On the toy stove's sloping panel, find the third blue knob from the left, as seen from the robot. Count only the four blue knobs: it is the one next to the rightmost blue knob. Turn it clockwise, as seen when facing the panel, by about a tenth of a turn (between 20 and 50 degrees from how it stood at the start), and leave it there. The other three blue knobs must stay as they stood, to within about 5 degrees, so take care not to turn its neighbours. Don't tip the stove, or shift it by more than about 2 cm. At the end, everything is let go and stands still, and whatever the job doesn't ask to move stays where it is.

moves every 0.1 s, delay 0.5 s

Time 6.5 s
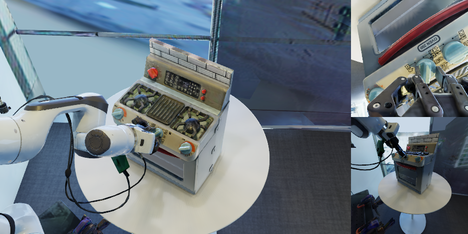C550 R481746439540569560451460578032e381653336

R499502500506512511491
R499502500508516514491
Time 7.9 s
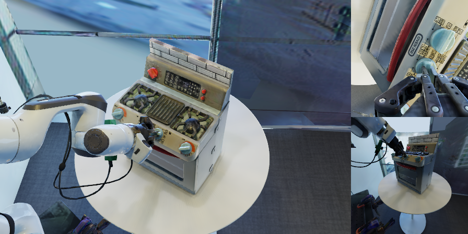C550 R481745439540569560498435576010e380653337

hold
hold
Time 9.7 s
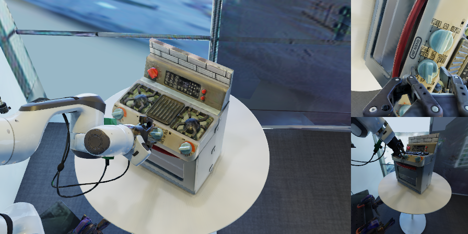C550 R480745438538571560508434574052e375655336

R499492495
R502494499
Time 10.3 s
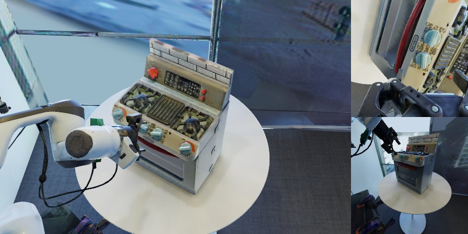C550 R473734428539570559507433574088e355664327

R499497504
R499498503
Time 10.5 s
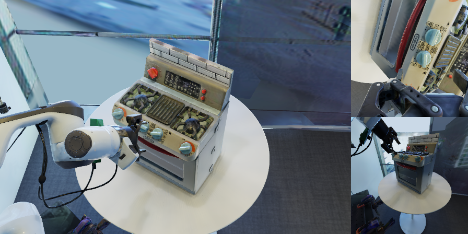C550 R473734427539570559507433574088e354664326

R500499502
hold
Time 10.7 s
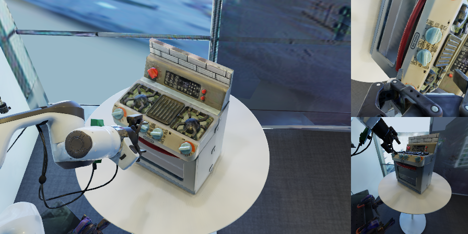C550 R474733427540570559507434574088e354664326

hold
hold
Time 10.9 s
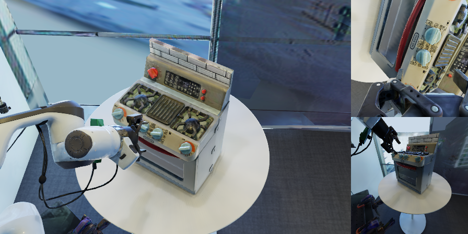C550 R474733427539570559507433574088e354664326

hold
hold
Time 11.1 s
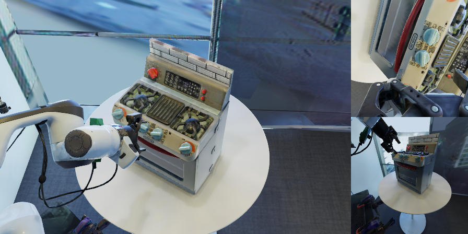C550 R473732428539570560507433574088e354664326

hold
hold
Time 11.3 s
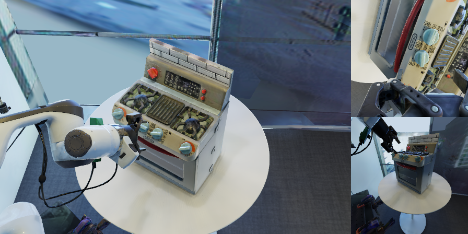C550 R473732428539570560507433574088e354664326

hold
hold
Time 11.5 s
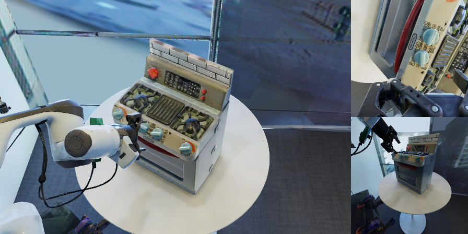C550 R473732428539570560507433574088e354664326

hold
hold
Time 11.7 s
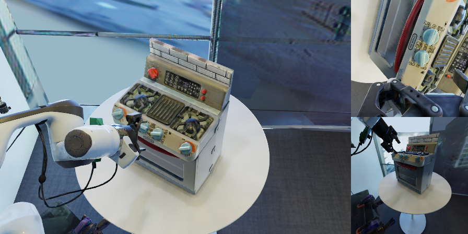C550 R473732428539570560507433574088e354664326

hold
hold
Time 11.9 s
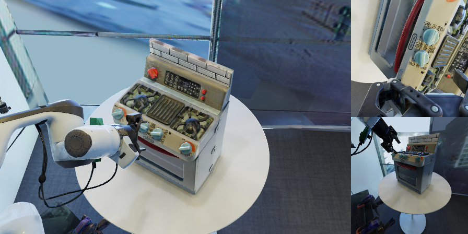C550 R473732428539570560507433574088e355664326

done
